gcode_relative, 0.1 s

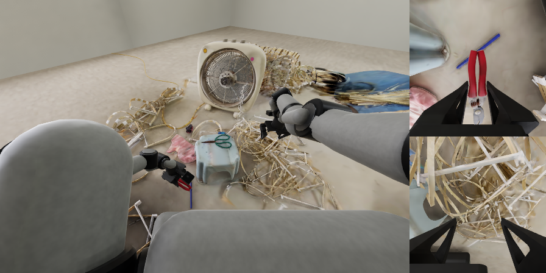R 592 -285 187, 8 0 -100, 3 -100 0, 89. L 401 187 65, -13 -19 -97, -83 55 0, 37. Base. Camera 65 60 733, 70 0 -72, 0 -100 0

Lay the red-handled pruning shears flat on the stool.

T2 G91 G1 X-3.7 Y-3.3 Z9.1 A0.2 B0.8 C0.9 S0.0
